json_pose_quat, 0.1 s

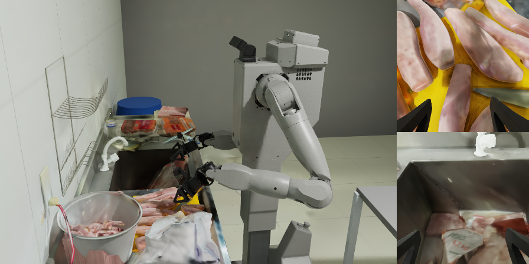R 443 -237 96, 92 1 -39, 0 -100 -2, 89. L 452 257 108, 63 -30 -71, -46 -89 -3, 61. Base. Camera 571 1723 950, -13 -93 -34, -99 14 0
{"right": {"position": [0.443, -0.237, 0.096], "rotation": [0.009, -0.833, 0.008, -0.553], "gripper": 0.089}, "left": {"position": [0.452, 0.257, 0.108], "rotation": [0.076, 0.897, -0.225, 0.372], "gripper": 0.061}, "base": [0.000, 0.000, 0.000]}

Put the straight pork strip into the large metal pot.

{"right": {"position": [0.443, -0.237, 0.095]}, "left": {"position": [0.453, 0.254, 0.108], "rotation": [0.087, 0.898, -0.253, 0.350], "gripper": 0.062}}
